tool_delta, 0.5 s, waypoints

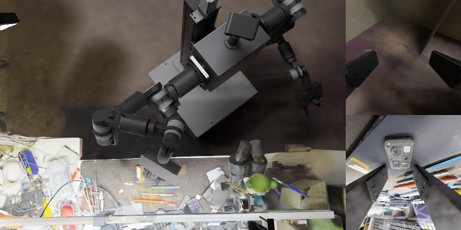R -82 1152 -57, -25 86 -44, 86 -1 -51, 41. L 873 1618 340, 45 65 -62, -81 1 -58, 86. Base. Head -52 25. Camera 1181, 0 98 18, 100 0 0

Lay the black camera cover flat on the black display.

R485479465501504499499 L500500500500500500500 B500500500
